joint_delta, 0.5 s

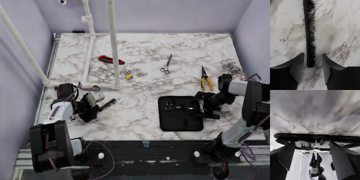R joints -11 94 41 -39 -22 77, 230 -248 15, 2 39 -92, -100 -2 -3, 84. L joints 11 68 26 -28 37 59, 211 268 31, 36 -54 -76, -82 -57 1, 44. Camera -193 82 942, 50 -2 -86, -2 -100 1

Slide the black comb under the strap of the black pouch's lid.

R503507495504523504500 L495532477567489486501
